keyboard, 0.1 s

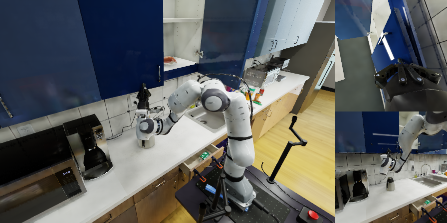R -154 386 967, -1 -77 64, -72 45 53, 0. Camera 994, 0 52 86, 100 0 0

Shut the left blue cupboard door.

> a2 w4
